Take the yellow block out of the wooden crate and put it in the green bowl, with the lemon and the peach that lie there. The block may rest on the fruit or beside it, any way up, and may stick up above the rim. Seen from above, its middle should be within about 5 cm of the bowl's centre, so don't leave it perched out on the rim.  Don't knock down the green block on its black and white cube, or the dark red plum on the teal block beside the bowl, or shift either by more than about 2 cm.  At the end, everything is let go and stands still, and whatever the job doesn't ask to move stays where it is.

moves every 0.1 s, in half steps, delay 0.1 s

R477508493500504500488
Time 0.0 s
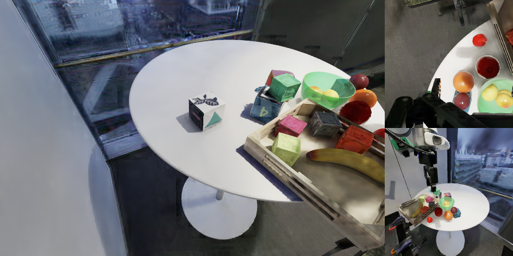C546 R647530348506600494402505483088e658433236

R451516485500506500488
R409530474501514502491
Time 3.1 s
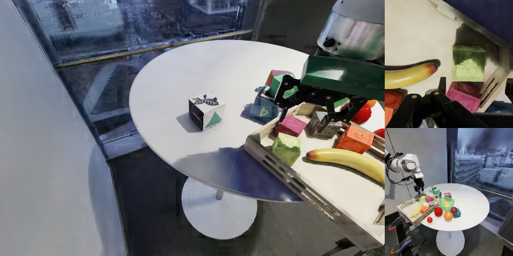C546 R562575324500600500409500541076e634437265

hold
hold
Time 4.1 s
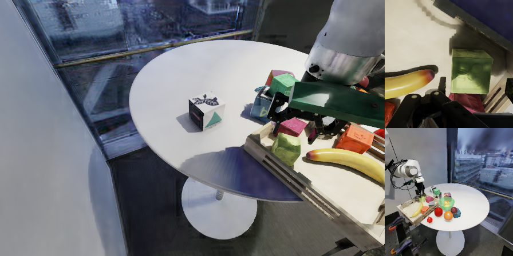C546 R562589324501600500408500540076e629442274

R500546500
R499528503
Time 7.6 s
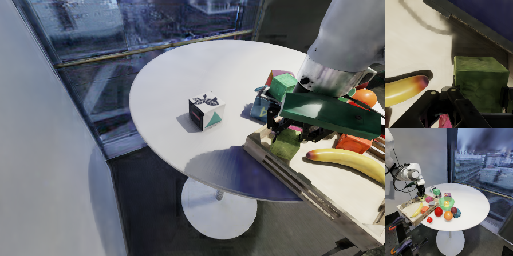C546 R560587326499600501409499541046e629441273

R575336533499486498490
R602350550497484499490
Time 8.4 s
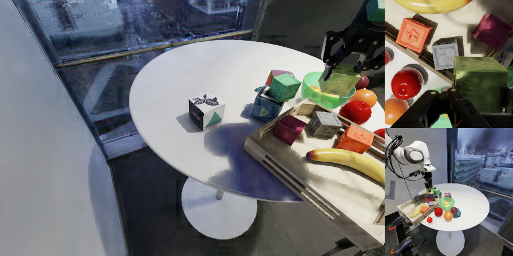C546 R593560352501600503404500529046e643434261

R585530600492482501490
R572542598494482500490
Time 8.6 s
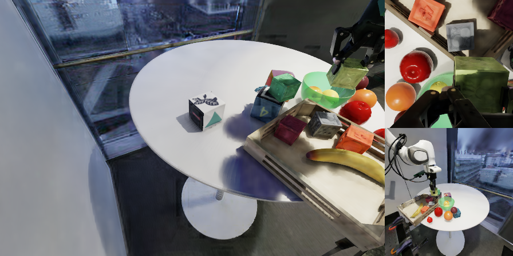C546 R601561360501600502403500526046e644435265

R552550584496484501490
R540554573496486501490
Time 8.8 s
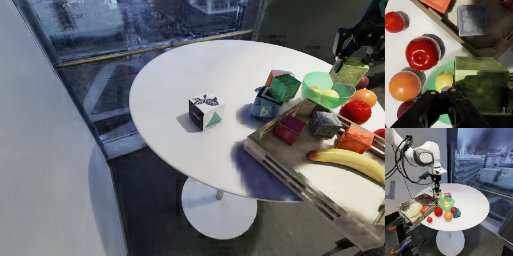C546 R606564366501600501403500524046e643437270

R523550554498488501490
R513542538498490501490
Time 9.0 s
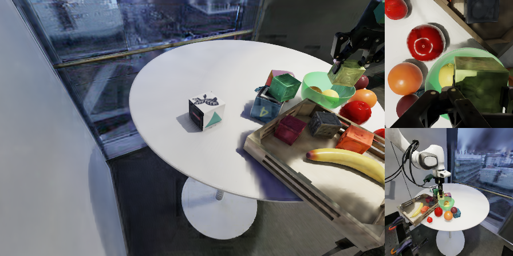C546 R609569370501600500403501522046e643439275

R504530524498492501490
R501518515499492503490
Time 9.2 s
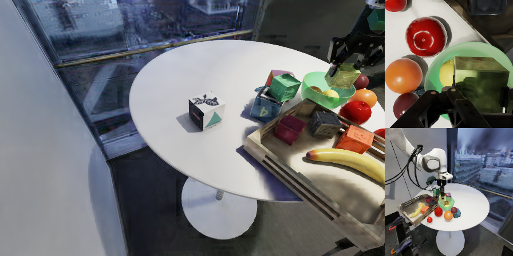C546 R609572372501600500402501522046e642440278

R501508510501492502490
R503500508501494502490
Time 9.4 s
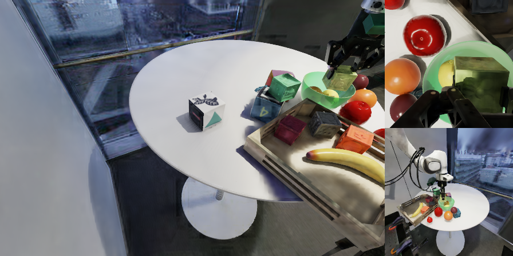C546 R609573372501600500402501521046e642441280

R505496507501494502490
R504496505501494502490
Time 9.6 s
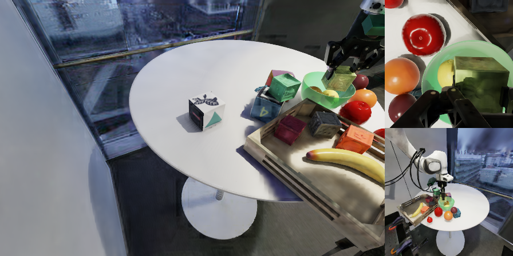C546 R609573372501600500402501521046e642441280

R504496505500494500490
R504496505498494501490
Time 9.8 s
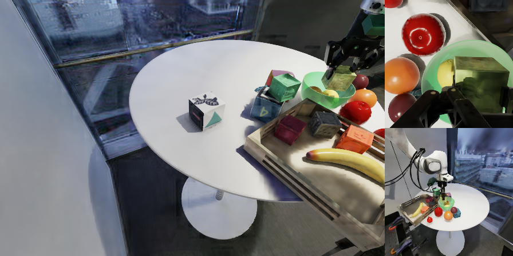C546 R609573373501600500402501521046e642441280

R504496505
hold
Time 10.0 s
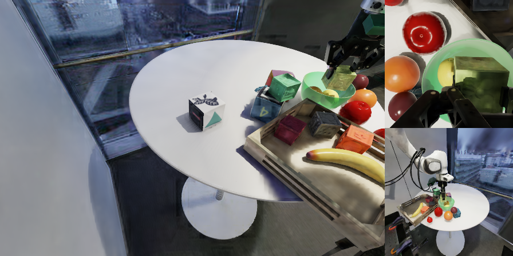C546 R610573373501600501402500519046e642441280

hold
R496502495
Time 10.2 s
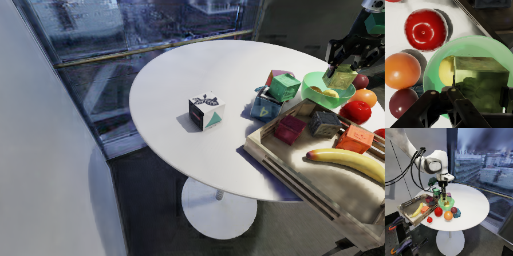C546 R610573374500600501402500519046e642441280

R495502493
R496500495
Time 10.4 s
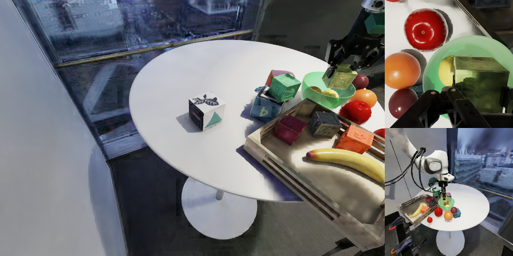C546 R610573373500600500402500518046e642441280

hold
hold
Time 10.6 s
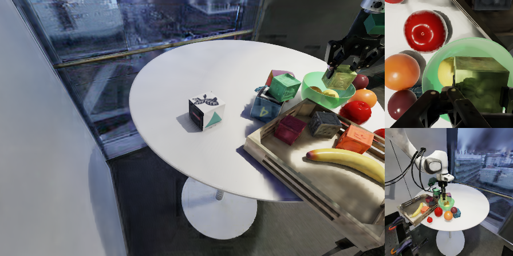C546 R610573373501600500402501518046e642441280

hold
hold
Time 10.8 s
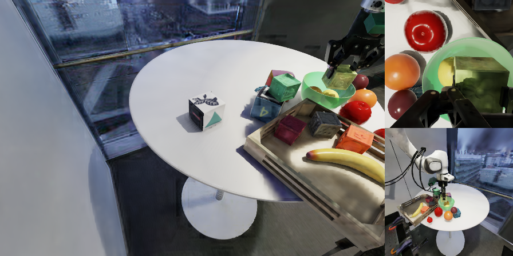C546 R610573373501600500402501518046e642441280

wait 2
R499506498
R499512496
R499516496
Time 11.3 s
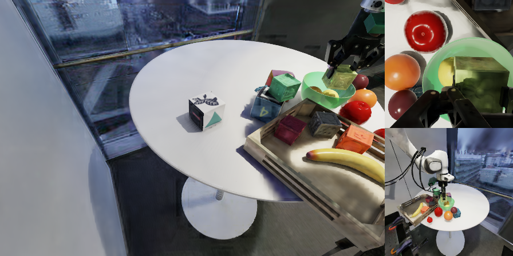C546 R610573373501600499402501518046e642441281

R499520496
R499520496
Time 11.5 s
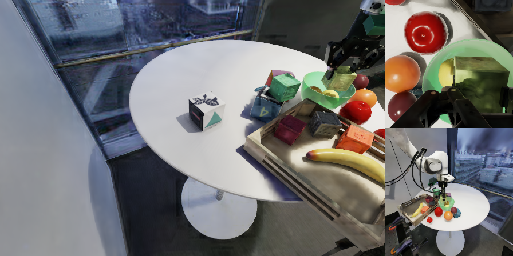C546 R610574373501600498402501518046e642441281

R497520499
R498520501
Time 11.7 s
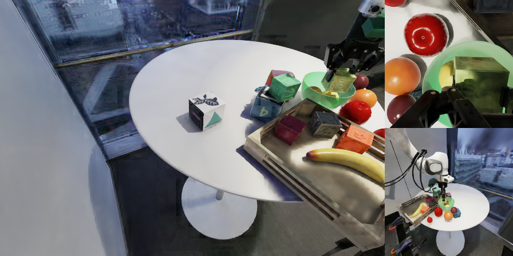C546 R610576372501600497402501518046e642442282

R496522501505500502490
R496520501505502502490
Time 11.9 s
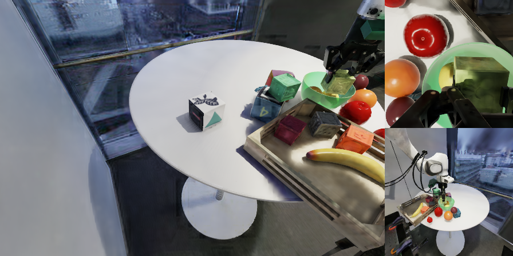C546 R610577372501600497402501518046e642442283

R498522501505502502490
R498522501505502502490
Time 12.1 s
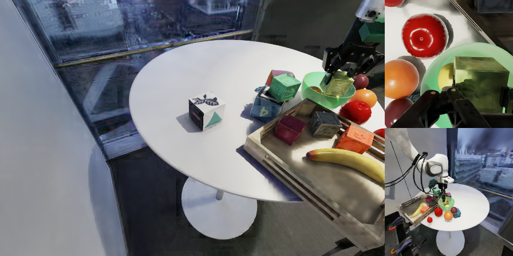C546 R610578372501600497402501518046e642443283

R498520501507502502490
R500522500507502502490
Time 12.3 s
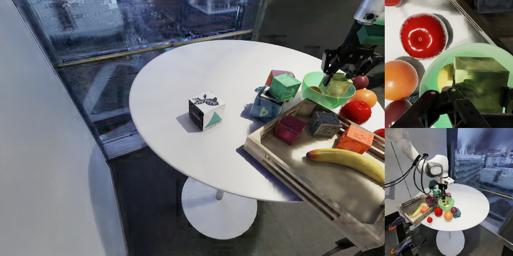C546 R610579372500600498402501518046e642443284

R500522500
R502522499
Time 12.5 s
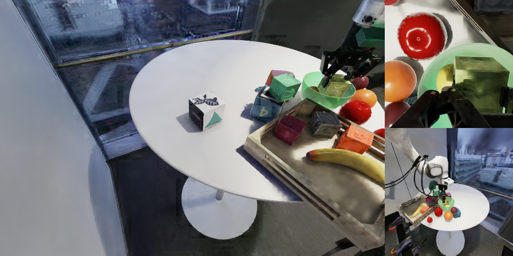C546 R609581372500600498402501518046e641444285

R502522499
R500500500500500500490
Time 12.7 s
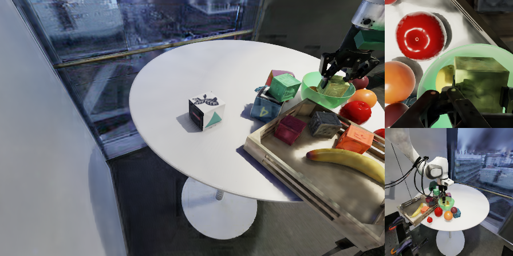C546 R609581373500600498402500518046e641444285

R500500500
hold
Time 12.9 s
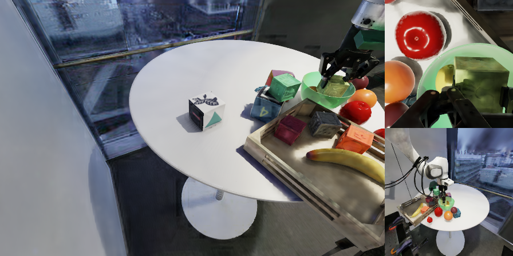C546 R609581373500600498402500518046e641444285

hold
R500500500500500500529
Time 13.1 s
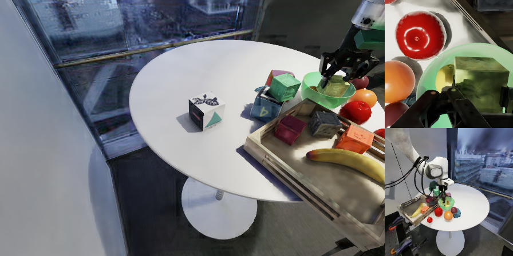C546 R609581373500600498402500518046e641444285

R500500500500500500529
R500502500500500500529
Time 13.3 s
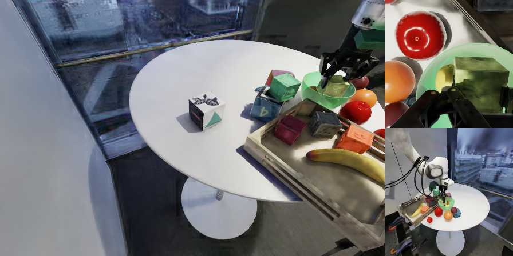C546 R609581373500600498402500518053e641444285

R500500500500500500521
R500500500500500500513
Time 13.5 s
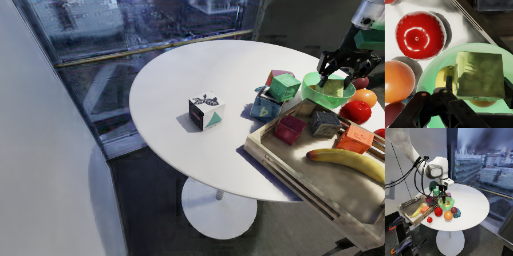C546 R609581373500600498402500518070e641444285

hold
hold
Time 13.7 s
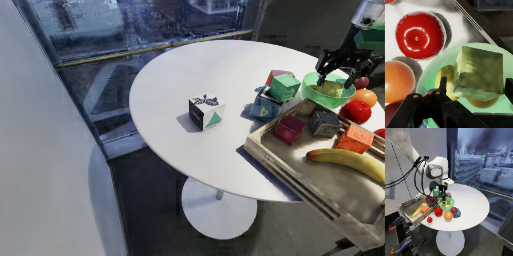C546 R609581373500600498402500518074e641444285

hold
hold
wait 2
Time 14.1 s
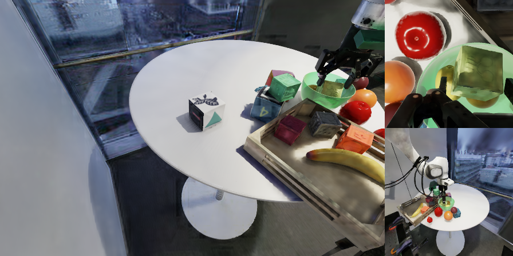C546 R609581373500600498402500518074e641444285

hold
hold
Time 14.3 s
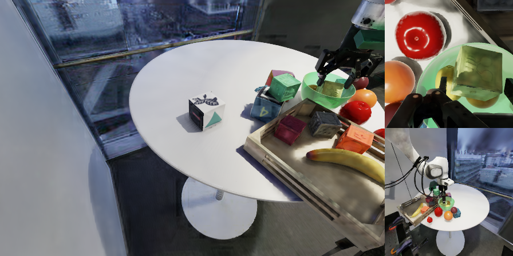C546 R609581373500600498402500518074e641444285

R500486500
R500470500
R500442500500500500514
R501416497502500499514
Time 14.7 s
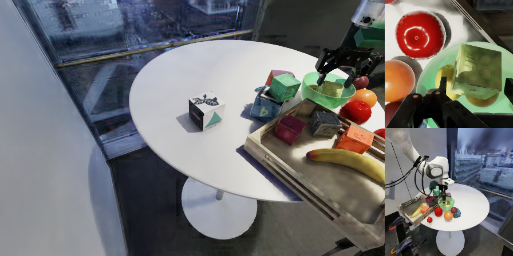C546 R609579373500600498402500519077e641443284

R502400495502500499511
R503396490
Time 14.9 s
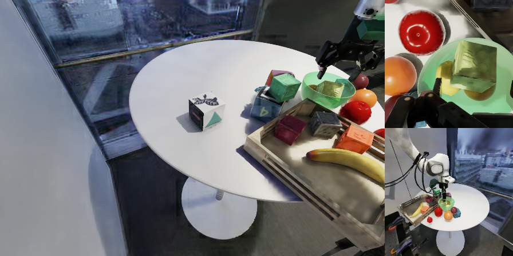C546 R609573374500600498402501519088e642442282

R502412489
R502430487
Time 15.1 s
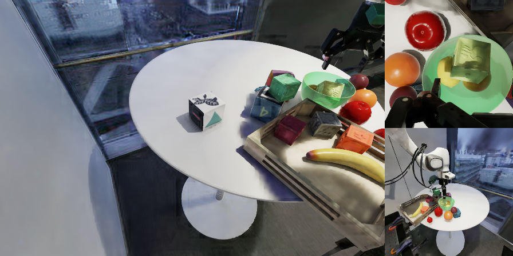C546 R609566374500600498402500519088e643440278

R501454489
R501472491
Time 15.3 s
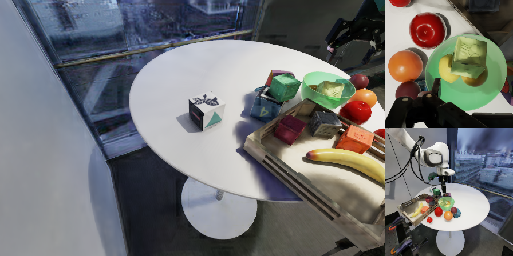C546 R609562374500600498402500519088e643439276

R501484491
R502490493
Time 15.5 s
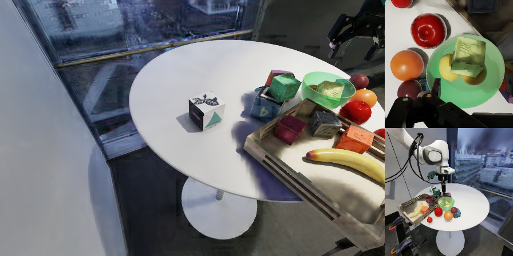C546 R609561373500600498402500519088e644439275

R502492493
R502492493
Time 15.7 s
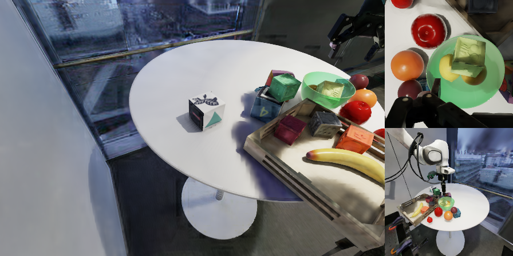C546 R609561373500600498402501519088e644438275

R500492494
R500492494
R500492494
R502494495
R502496495
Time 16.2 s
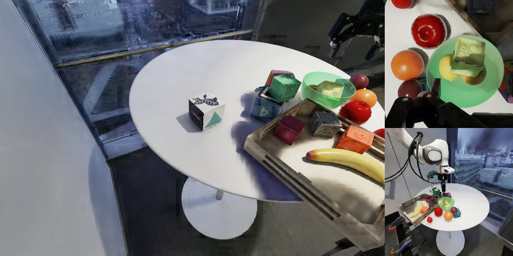C546 R609560373500600498402500519088e644438274

R502500495
R502502495
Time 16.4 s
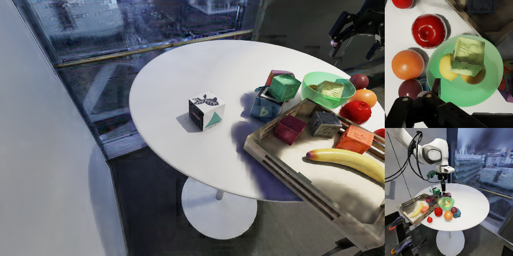C546 R609560373500600498402500519088e644438274

R501504497
R501502497
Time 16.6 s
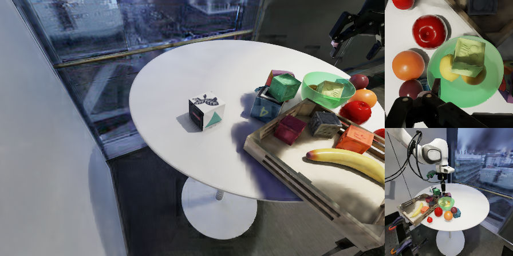C546 R609560372500600498402501519088e644438274

hold
hold
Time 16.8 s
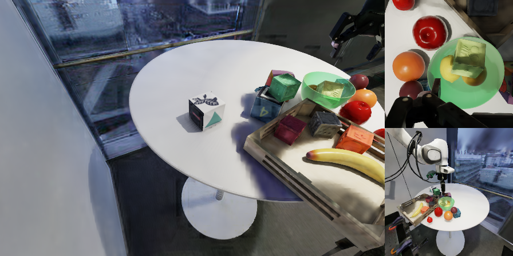C546 R609560372500600498402501519088e644438273

hold
hold
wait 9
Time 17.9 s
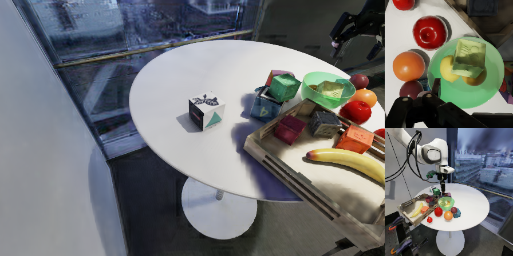C546 R609560372500600498402501519088e644438273

hold
hold
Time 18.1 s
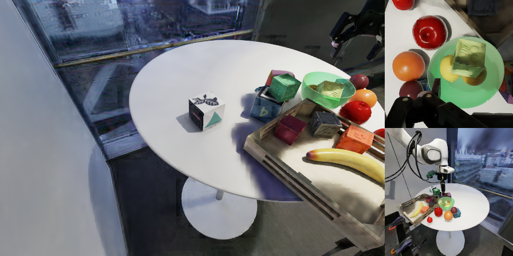C546 R609560372500600498402501519088e644438273

hold
hold
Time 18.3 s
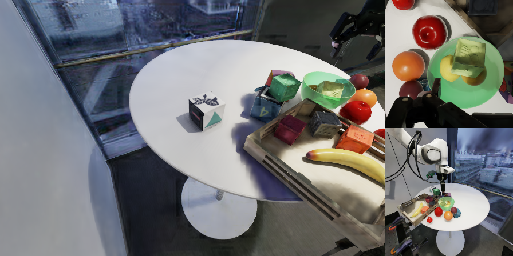C546 R609560372500600498402500519088e644438273

done
